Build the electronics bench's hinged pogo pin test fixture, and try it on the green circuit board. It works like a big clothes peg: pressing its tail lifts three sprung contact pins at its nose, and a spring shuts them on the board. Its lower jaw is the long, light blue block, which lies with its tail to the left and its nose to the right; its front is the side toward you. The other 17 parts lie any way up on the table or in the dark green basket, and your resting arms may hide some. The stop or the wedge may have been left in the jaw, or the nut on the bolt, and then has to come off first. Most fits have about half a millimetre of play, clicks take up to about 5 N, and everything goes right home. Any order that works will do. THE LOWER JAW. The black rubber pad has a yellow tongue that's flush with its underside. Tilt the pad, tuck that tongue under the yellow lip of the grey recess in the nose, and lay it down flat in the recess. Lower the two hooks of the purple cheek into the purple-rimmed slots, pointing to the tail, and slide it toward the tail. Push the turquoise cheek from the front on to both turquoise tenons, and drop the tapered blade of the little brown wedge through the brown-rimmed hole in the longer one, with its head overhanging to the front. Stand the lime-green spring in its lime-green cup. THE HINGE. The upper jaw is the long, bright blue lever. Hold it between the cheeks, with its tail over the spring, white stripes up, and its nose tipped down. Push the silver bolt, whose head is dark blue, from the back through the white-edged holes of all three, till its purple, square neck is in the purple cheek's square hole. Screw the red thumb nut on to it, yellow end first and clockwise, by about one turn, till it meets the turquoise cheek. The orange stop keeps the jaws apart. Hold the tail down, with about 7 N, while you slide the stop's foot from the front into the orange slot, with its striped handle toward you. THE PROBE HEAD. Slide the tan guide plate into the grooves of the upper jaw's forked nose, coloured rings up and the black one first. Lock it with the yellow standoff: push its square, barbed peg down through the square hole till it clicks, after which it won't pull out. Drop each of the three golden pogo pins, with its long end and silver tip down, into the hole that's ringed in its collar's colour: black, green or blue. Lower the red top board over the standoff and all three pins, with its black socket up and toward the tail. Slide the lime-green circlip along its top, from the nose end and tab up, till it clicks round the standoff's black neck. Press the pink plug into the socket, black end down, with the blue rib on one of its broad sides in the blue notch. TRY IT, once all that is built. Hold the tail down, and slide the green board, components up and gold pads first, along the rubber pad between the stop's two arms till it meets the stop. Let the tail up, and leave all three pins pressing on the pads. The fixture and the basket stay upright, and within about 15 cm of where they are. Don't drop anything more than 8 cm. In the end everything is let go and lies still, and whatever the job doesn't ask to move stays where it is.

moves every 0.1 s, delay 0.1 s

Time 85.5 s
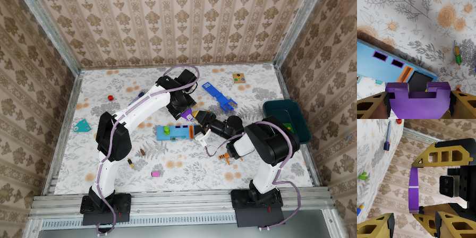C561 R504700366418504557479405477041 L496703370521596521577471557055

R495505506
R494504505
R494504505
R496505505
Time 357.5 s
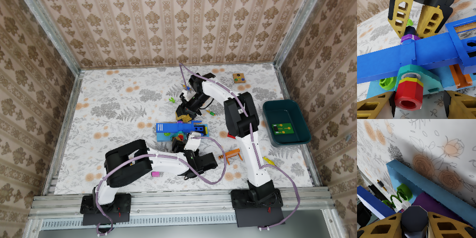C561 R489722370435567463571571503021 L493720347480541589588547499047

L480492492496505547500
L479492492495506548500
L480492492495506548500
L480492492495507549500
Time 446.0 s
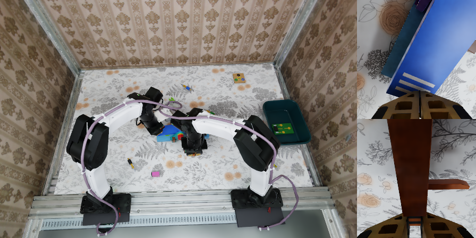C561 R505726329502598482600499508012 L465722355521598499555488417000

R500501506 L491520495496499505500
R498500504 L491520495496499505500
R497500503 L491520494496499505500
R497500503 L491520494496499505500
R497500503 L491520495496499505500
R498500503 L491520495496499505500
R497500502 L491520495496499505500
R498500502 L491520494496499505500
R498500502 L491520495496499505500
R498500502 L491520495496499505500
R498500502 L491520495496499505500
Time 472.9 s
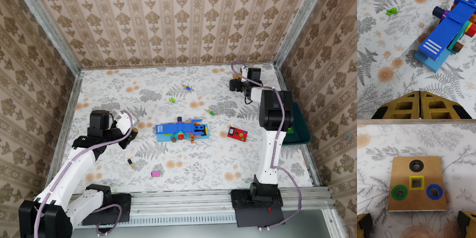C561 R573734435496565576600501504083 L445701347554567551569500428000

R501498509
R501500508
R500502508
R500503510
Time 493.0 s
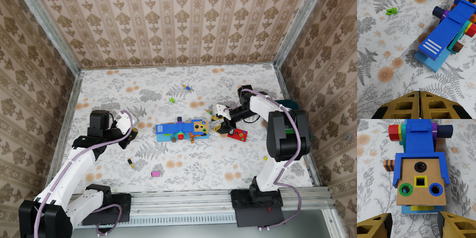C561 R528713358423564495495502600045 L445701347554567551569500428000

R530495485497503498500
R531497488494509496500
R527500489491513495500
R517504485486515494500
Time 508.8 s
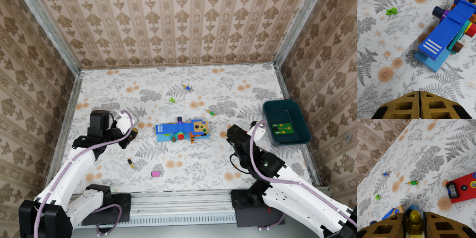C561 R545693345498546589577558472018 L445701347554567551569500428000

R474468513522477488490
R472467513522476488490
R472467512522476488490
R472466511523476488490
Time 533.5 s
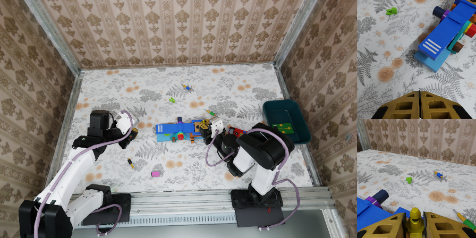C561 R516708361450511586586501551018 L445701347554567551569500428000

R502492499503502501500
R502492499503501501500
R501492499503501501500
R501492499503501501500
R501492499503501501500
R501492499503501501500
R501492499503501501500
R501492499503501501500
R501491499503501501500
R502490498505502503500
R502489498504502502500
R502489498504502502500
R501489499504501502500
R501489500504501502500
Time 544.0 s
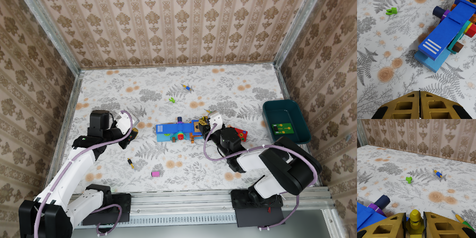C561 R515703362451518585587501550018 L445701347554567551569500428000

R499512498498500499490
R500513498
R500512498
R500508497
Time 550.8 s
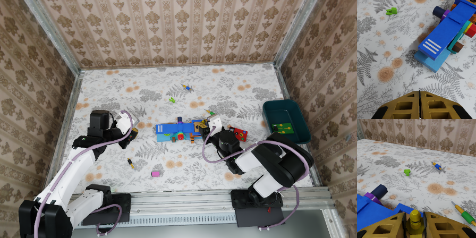C561 R515708361453521585588501548018 L445701347554567551569500428000

R495498501
R495498501
R496498501
R496498501
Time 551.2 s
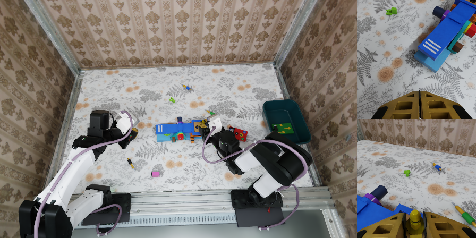C561 R515708361453521586588501548018 L445701347554567551569500428000

R496498501
R496498501
R496498501
R497497502
R498497502
R498496502
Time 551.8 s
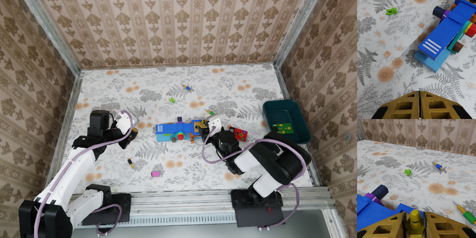C561 R515709361452521585587502548018 L445701347554567551569500428000

R498495501
R498496501
R498495500
R498494499502498501490
R497493499502497501490
R495492499502497502490
R494491499502496502490
R493490499502495503490
R493489499503495503490
R491487499503494503490
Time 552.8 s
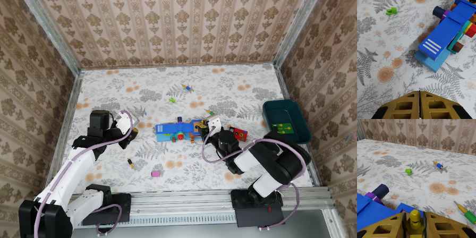C561 R514709361452522585587502549018 L445701347554567551569500428000

R491486499503494504490
R490484499504494504490
R490484499504494504490
R490484499504495504490
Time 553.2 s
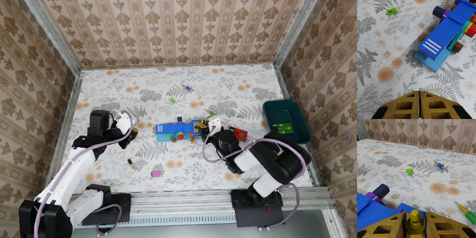C561 R514709361451522584587502550018 L445701347554567551569500428000

R490484499504495504490
R490484499504495504490
R490484499504495504490
R490484499504495504490
R490484499504495504490
R490484499504495504490
R490484499504495504490
R490484499504495504490
R490484499504495504490
R490484499504495504490
R496495499502497501505
R502506499500499499500
R502510498499499498500
R503512497498499497500
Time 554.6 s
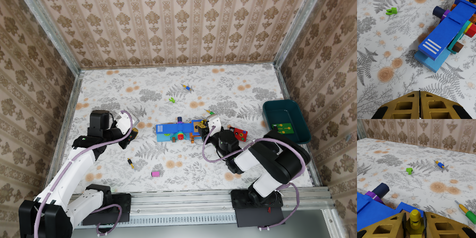C561 R514711361451523584587502550018 L445701347554567551569500428000

R503511495498499497500
R504515494497499497500
R504518493496499496500
R505522493495499496500
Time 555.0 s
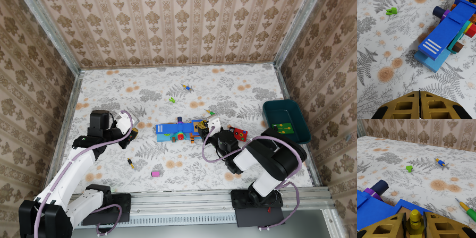C561 R514712361451523584587502550018 L445701347554567551569500428000

R506524492494499495500
R507527491494499494500
R507530489492499493500
R507533488491499493500
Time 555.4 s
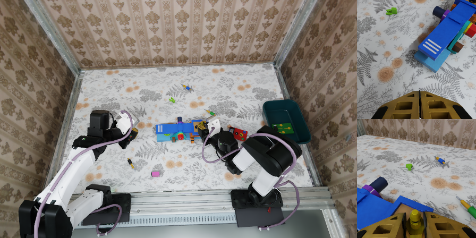C561 R514713361451522584587502550018 L445701347554567551569500428000

R508534489490499492500
R509536488489499491500
R509539487487499490500
R509542486486499489500
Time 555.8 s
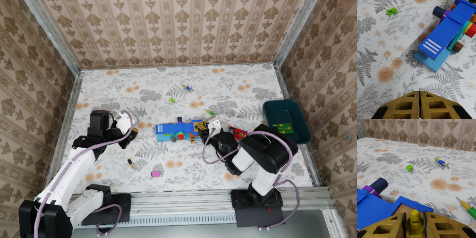C561 R514713361451521584587502550018 L445701347554567551569500428000

R510545485485499488500
R511548484484499487500
R512548484484499487500
R512548484484499487500
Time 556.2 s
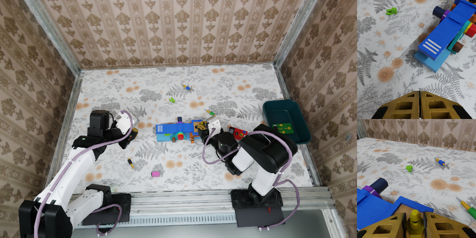C561 R514713361451521584587502550018 L445701347554567551569500428000

R512548484484499487500
R511548484484499487500
R511548484484499487500
R511548484484499487500
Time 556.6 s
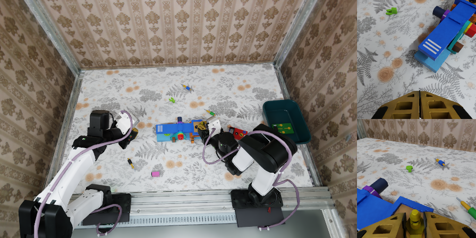C561 R514713361451521584587503550018 L445701347554567551569500428000

R512548484483499487500
R512548484483499487500
R511548484483499487500
R511548484483499487500
R511548484483499487500
R511548484483499487500
R511548484483499487500
R508531489490499492500
R505514494497499497500
R505519493497499496500
R506524491496498495500
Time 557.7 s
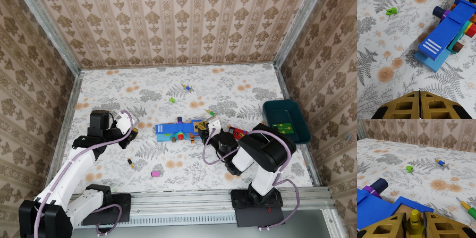C561 R514713361450519585587503550018 L445701347554567551569500428000

R508534488492498492500
R509543486488498489500
R510550484484498487500
R511554483482498486500
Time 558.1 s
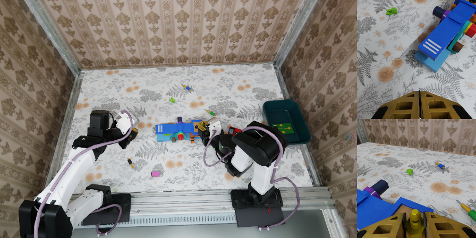C561 R514713361450516585586502550018 L445701347554567551569500428000

R511554483482498486500
R511554483482498486500
R510551485482498486500
R508548487482498486500
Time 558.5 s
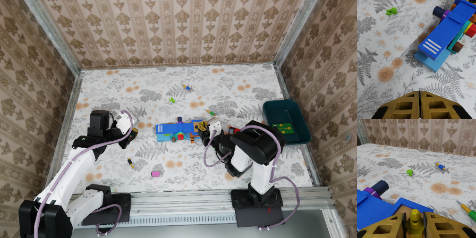C561 R514713361450515585586502550018 L445701347554567551569500428000

R507540489484498488500
R506532491486498489500
R506533491487498490500
R506533491487498490500
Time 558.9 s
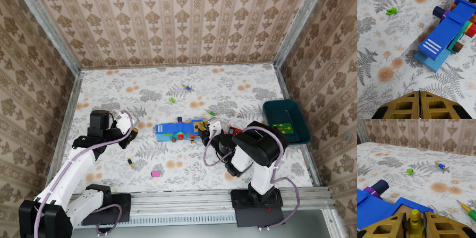C561 R514713361450517585586502551018 L445701347554567551569500428000

R506533491488499490500
R506533491488499490500
R506533491488499490500
R506533491488499490500
R506533491488499490500
R506533491488499490500
R505515496495500495490
R504496501501501501490
R503489503504502502518
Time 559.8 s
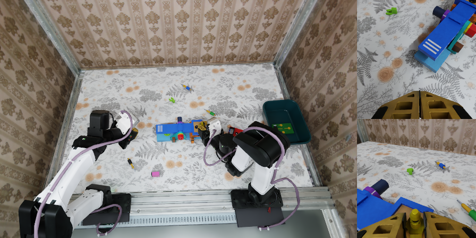C561 R514713361449517585586502551018 L445701347554567551569500428000

R502484505506502504518
R502484504506502504513
R502481505507502505500
R502484503504502502500
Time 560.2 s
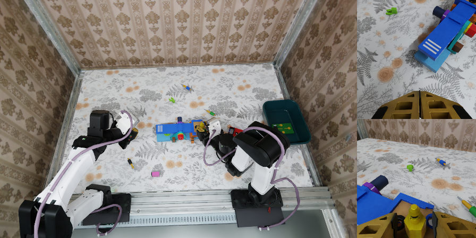C561 R514715361450519584586502551035 L445701347554567551569500428000

R502488501500501500500
R502483500
R502478501500501500500
R501466503504501502500
R500455506508501505500
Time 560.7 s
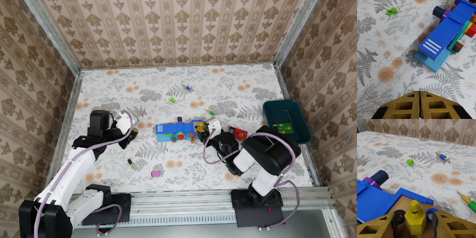C561 R515714360450526583586502551035 L445701347554567551569500428000

R499459507509501506500
R500468506508502505500
R500476505507502505500
R501474506508502505500
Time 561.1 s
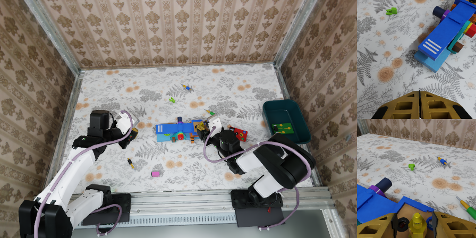C561 R515711360449527582585502552035 L445701347554567551569500428000

R501470508510502506500
R501469508510502506500
R499470507510502506500
R499474506509502505500
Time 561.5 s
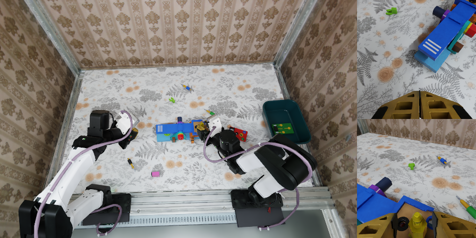C561 R514707360449522583585503552035 L445701347554567551569500428000

R500482504507501504500
R501489503504501502500
R501494502503501501500
R501497501
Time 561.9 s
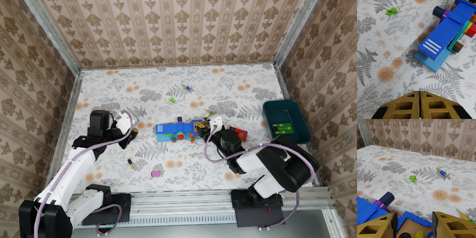C561 R514704361448517584585503552035 L445701347554567551569500428000

hold
R502502500
R502503500
R501503500
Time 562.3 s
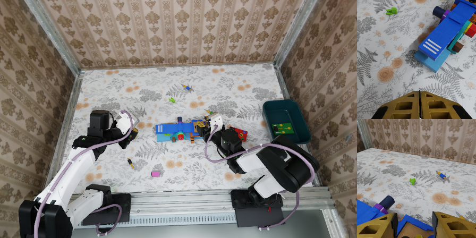C561 R514703361448516584585503552035 L445701347554567551569500428000

R501503500
R501503500
R501503500
R500503500
R500503499
R500503500
R500503500
R500503499
R500503499
R500503499 L496506496494495502538
R500503500 L492511492487489503538
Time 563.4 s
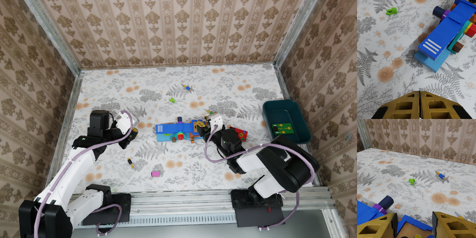C561 R514703361449516584586503551035 L445701347553567551569500428014

R500503499 L489514489481484504524
R500503499 L488513488478481505500
L489510489477479504500
L488510488476478504500
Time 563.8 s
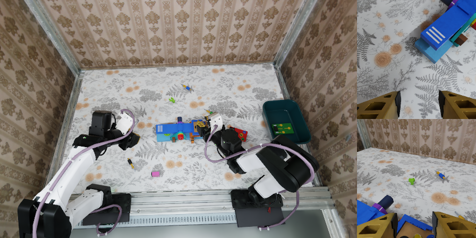C561 R514703361449516584586503551035 L442704344543578545580490441038

L488511487476478504500
L488511486476479504500
L488511485476480504500
L487510485477480504500
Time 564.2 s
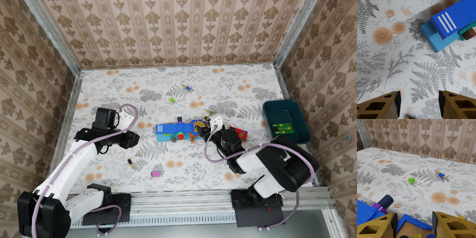C561 R514703361449516584586503551035 L440706342536586537588481457038

L487510484477480504500
L487510484477480504500
L487510484477480505500
L486510484477480505500
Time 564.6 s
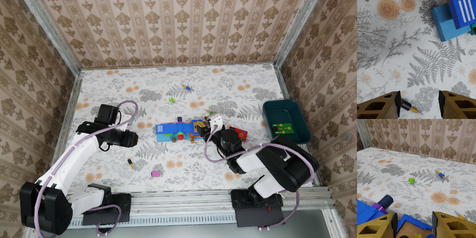C561 R514703361449516584586503551035 L438709339529592525594476477038

L486510483478480505500
L486511482478480505500
L486511482477480505500
L485511482477479505500
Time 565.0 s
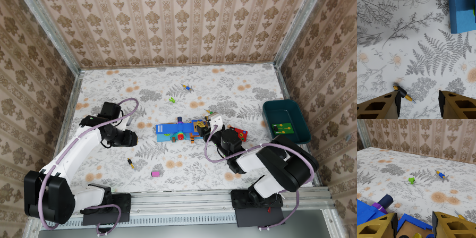C561 R514704361449517584586502551035 L437712336525596512597475497038

L486511483477479505500
L487512482477480505500
L488512482476480504500
L489513481476480504500
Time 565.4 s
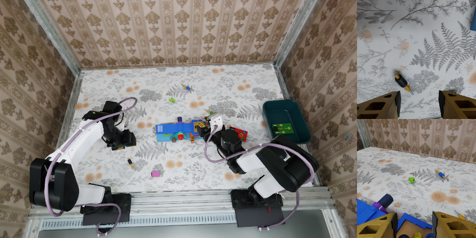C561 R514704361449517584586502551035 L434716334522597499596478518038

L490513480476480504500
L493512479476480503500
L494512480476482503500
L495511481478484503500
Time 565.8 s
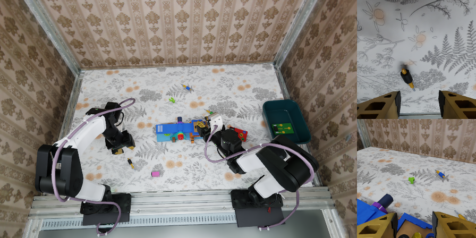C561 R514704361449517584586502551035 L432721331521596484591486539038

L496507483482488502500
L497504484484489502500
L497503484485490502500
L497503484485491502500
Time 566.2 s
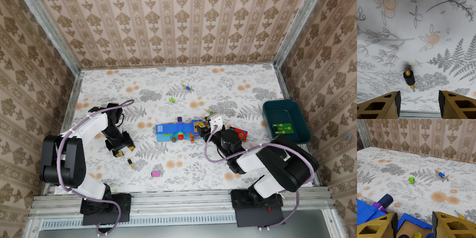C561 R514704361449517584586502551035 L432724330522595478588490547038

L497504483486492502500
L497504482486493502500
L497504481486494501500
L497503482487495501500
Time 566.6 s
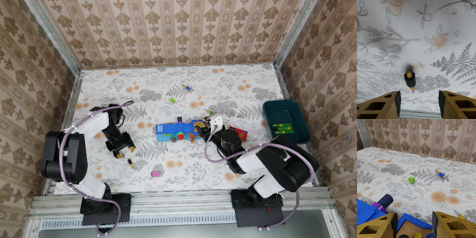C561 R514704361449517584586502551035 L432726330523594475585493552038

L497501483489496501500
L498499483490496501500
L498499483490497501500
L497499483490497501500
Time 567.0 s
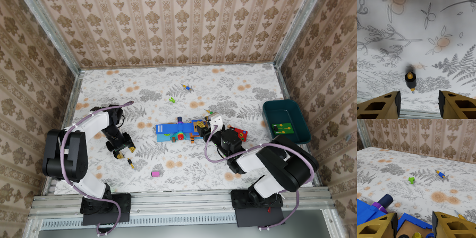C561 R514704361449517584586502551035 L432726329523594474585494553038

L497499483490497501500
L497499484490498501500
L498499485492498501500
L499499489494499501500
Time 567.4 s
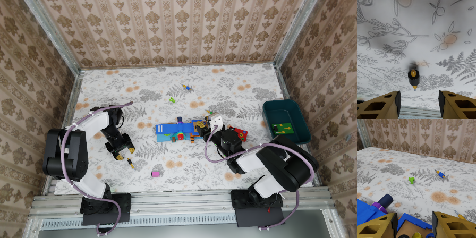C561 R514704361449517584586502551035 L431726327523592469584497555038

L499498493497500501500
L499499496
hold
hold
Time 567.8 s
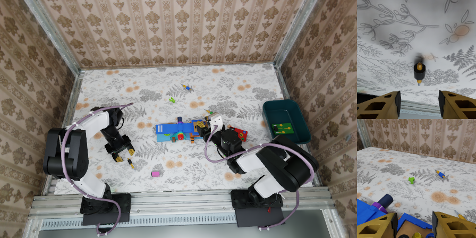C561 R514704361449517584586502551035 L431726325523591466583499555038

hold
hold
L503509501503501500500
L506516502505501500500
L508518504506501500500
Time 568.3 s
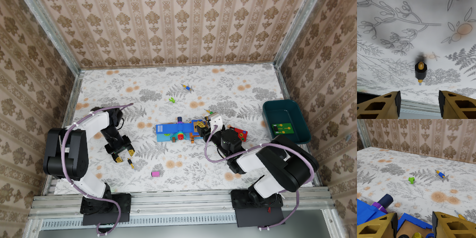C561 R514704361449517584586502551035 L431727323523591465583501556038

L508517507507501500500
L508515508507501500500
L506514505505501500500
L505511506505501500500
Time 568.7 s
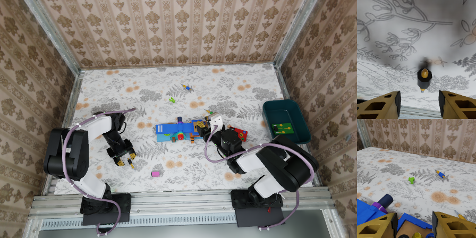C561 R514704361449517584586502551035 L432731322522591465583501555038

L505510506504501500500
L505511505504501500500
L505512503503501500500
L504510504503501500500
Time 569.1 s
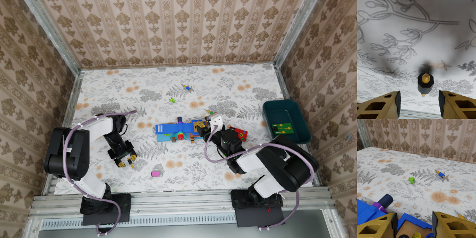C561 R514704361449517584586502551035 L433733321522591465583501555038

L504509506504501499500
L504508506504501499500
L504507506504501499500
L504506507504501499500
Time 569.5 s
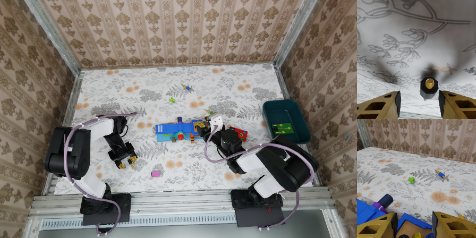C561 R514704361449517584586502551035 L433734320522591464583502555038

L505505507504501499500
L504505507504501499500
L504504506503501499500
L502503504
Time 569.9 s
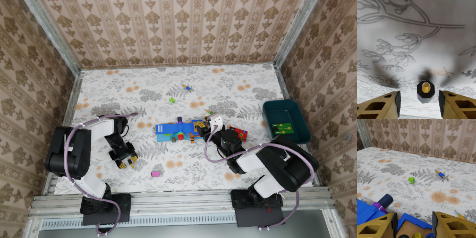C561 R514704361449517584586502551035 L433735321522592466584500555038

L502501503
hold
hold
hold
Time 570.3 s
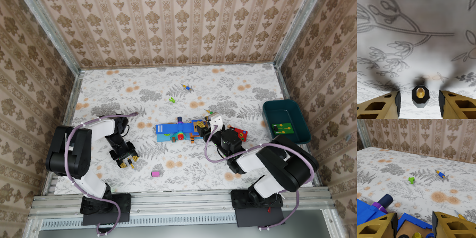C561 R514704361449517584586502551035 L434735322522592467584499554038

L500500500500500500463
L500500500500500500463
L500500500500500500484
L500500500500500501488
